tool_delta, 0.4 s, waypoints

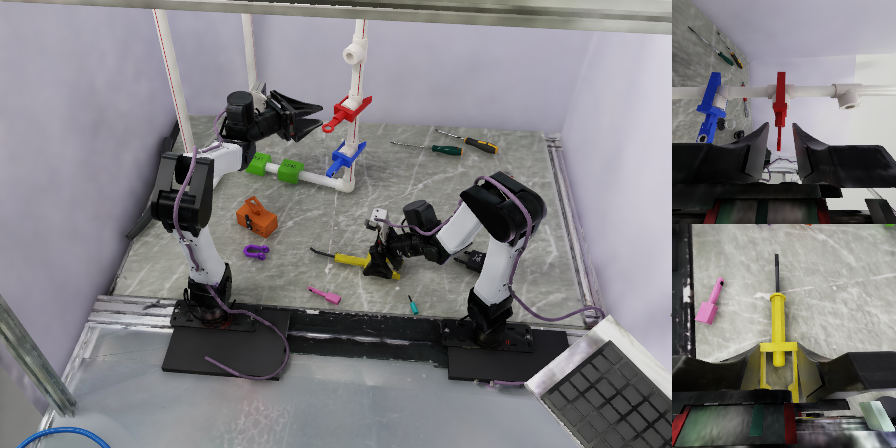R 72 1146 923, -84 49 23, 25 -2 97, 52. L -54 861 1136, 80 2 60, 5 -100 -3, 37. Camera 1165, -1 74 68, 100 1 0

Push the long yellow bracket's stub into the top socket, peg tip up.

R550503474503502492459 L483514441506491508512
